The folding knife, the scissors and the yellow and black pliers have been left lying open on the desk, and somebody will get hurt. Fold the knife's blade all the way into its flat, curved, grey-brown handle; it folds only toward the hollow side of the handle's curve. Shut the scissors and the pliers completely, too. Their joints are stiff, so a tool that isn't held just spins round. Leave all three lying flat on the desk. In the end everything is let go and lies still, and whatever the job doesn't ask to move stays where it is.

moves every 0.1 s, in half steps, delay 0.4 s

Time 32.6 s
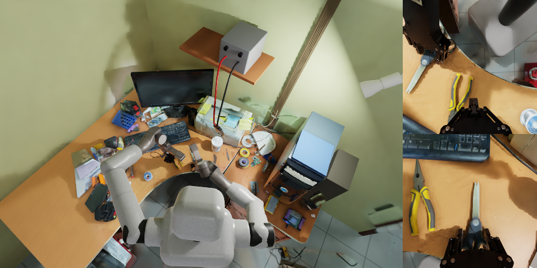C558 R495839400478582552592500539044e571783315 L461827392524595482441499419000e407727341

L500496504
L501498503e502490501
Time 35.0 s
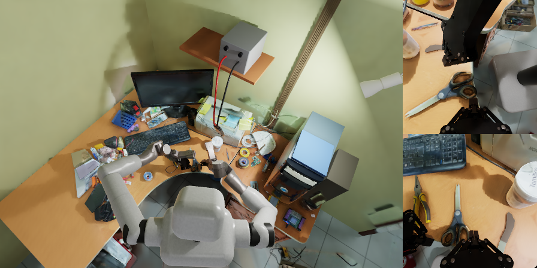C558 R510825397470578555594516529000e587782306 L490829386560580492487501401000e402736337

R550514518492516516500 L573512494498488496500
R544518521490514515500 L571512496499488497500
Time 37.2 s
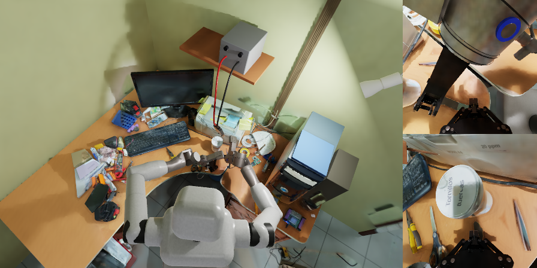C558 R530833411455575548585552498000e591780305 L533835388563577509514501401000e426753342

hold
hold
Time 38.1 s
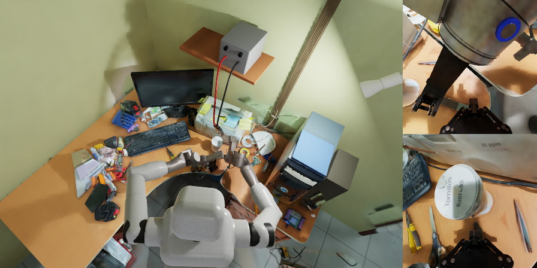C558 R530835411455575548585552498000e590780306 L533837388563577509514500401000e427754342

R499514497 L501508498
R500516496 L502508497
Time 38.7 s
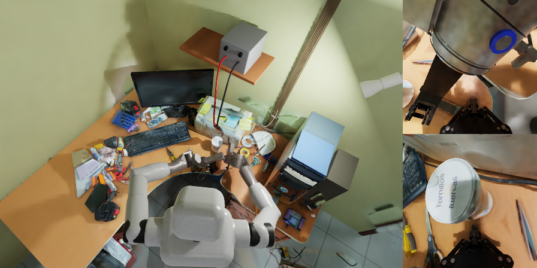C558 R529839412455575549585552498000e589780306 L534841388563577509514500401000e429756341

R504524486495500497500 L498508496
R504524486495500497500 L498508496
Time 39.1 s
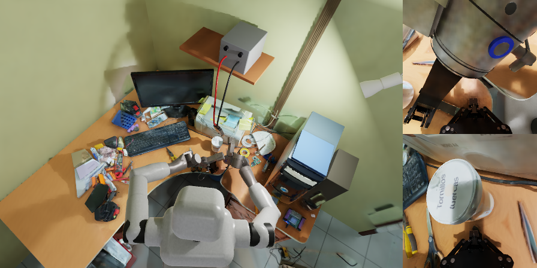C558 R528839413454574550585553499000e589780306 L535841388564576509514500401000e429756341

R504524486495500497500 L498508496
R504524486495500497500 L498508496
R504524486495500497500 L498508496
R504522486495500497500 L483504494
R507524485495500497500 L467502493
R507524485495500497500 L457502501
R504524486495500497500 L456500510
R504524486495500497500 L459500519
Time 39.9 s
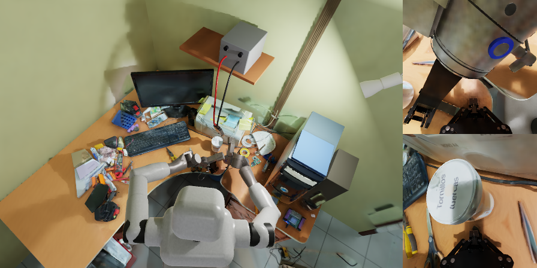C558 R528839413454574550585553499000e589780306 L534841388564576509514500401000e429756341

R507524485495500497500 L465500530
R507524485495500497500 L474500538
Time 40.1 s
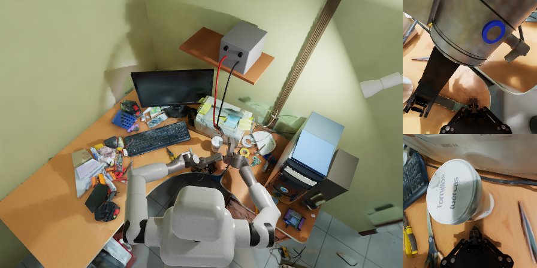C558 R528839413454574550585553499000e589780306 L531841387564576509514500401000e426756341

R507524485495500497500 L479500544
R507524485495500497500 L489500543
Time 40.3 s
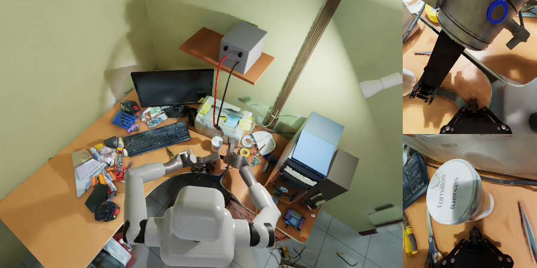C558 R528839413454574550585553499000e589780306 L527841388564577508513499401000e423755340

R507524485495500497500 L498498541e522506502
R505524484495500497500 L507498538e527508503
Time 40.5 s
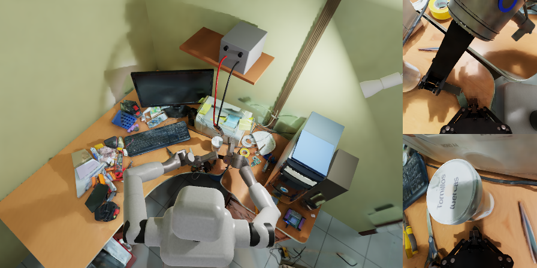C558 R528839413454574550584553499000e589780306 L525841390564576508513499401000e423755341

R507524485495500497500 L515498533
R507524485495500497500 L513500517
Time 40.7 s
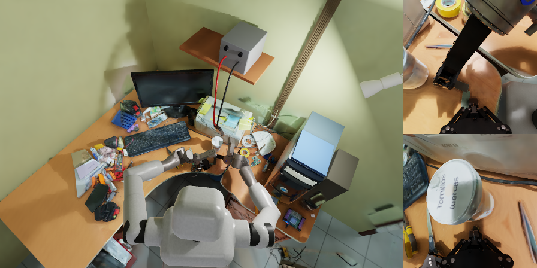C558 R528839413454574550584553499000e589780306 L523841394564577508513499401000e423754341

R507524485495500497500 L512500515
R507524485495500497500 L515498514
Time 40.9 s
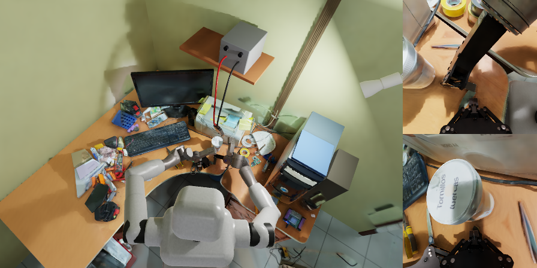C558 R528839413454574550584553499000e589780306 L522841398563577508513500401000e426755341

R505524484495500497500 L515498514
R507524485495500497500 L511498509
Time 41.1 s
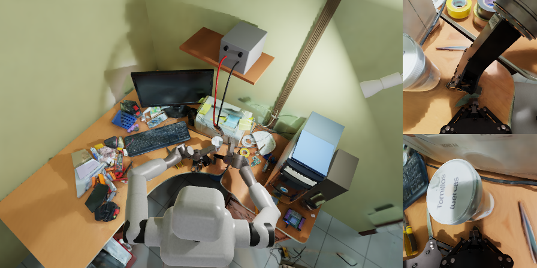C558 R528839413454574550584553499000e589780306 L524841400563577509514500401000e429755342

R507524485495500497500 L513500506
R507524485495500497500 L514500504
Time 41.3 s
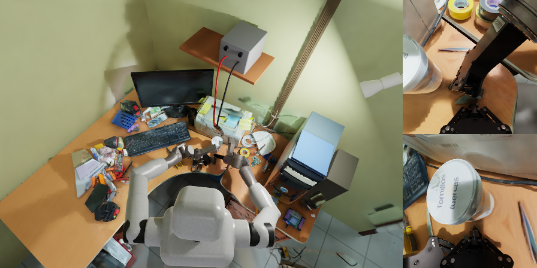C558 R528839413454574550584553499000e589780306 L524841401563577509514500401000e430755342

R507524485495500497500 L518500502
R505524484495500497500 L521500501
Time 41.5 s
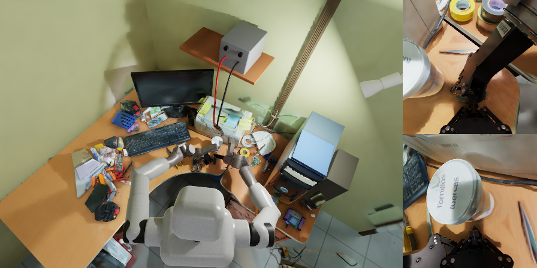C558 R528839413454574550584553499000e589780306 L526841403563577509514500401000e432755342

R505524484495500497500 L514500500
R505524484493500496500 L509502496
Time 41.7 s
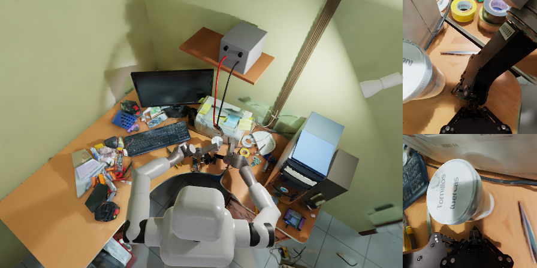C558 R528839413454573550584554499000e589780306 L527841404563577509514500401000e434755342

R504524483495500497500 L508502495
R504524483495498497500 L508502495
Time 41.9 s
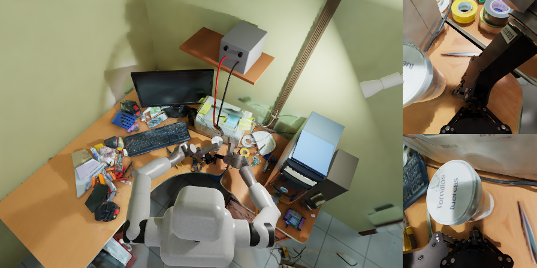C558 R528839413454573550584554499000e589780306 L528841404563577509514500401000e435755343

R504524483495498497500 L508502495
R504524483495498497500 L508502495
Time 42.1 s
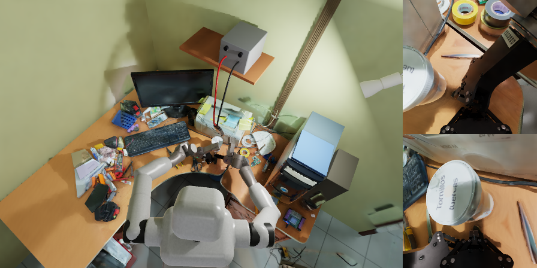C558 R528839413454574550585553498000e589781306 L528840404563577509514500401000e436755343

R504524483495498497500 L508502495
R504524483495500497500 L505502496
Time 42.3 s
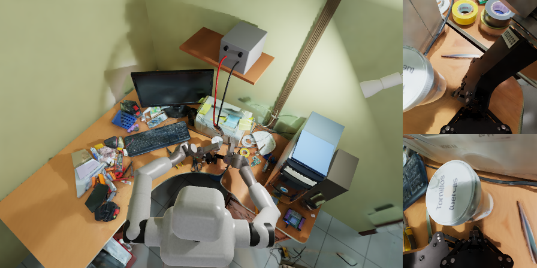C558 R528839413455574550585553498000e589781306 L528840404563577509514500401000e436755343

R504524483495500497500 L506502494
R515496476495498497500 L497474486
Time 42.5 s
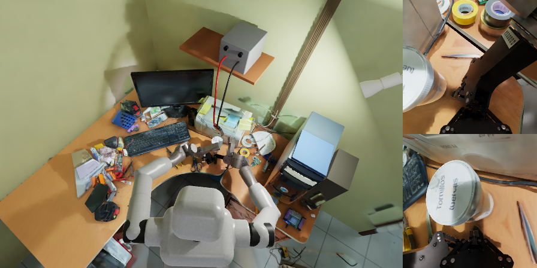C558 R528839413455573550585553498000e589781306 L528840404563577509514500401000e436755343

R528468471493498496500 L486446477
R541446476498500496540 L476428478501500498540
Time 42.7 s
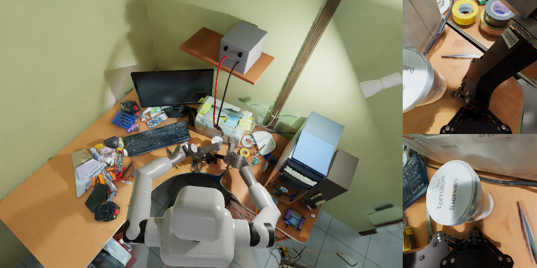C558 R528839413455573550585553498000e589781306 L528840404563577509514500401000e435755343

R541434484503502499540 L470430476502500497540
R546442477503500499540 L467436470501500498540
R547444475500500500540 L465436469501500498540
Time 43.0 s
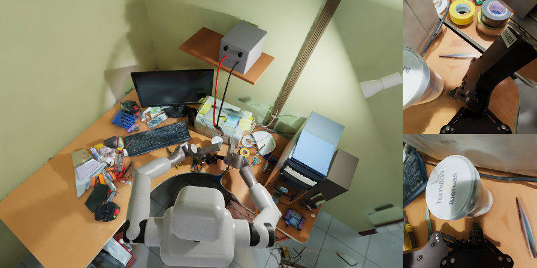C558 R530838410455575548585552498000e591780305 L528838402563577508514499401000e432754343

R530466486500500500529 L483458482501502498529
R511488498501500498515 L496484495503500499516e487504494
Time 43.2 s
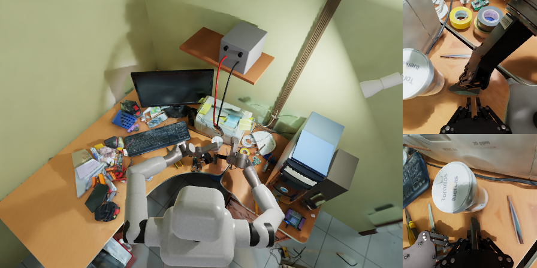C558 R534832408456576548585552497019e594779303 L525831400563577509514499401019e425751343

R500502496 L503496499e498510496
hold
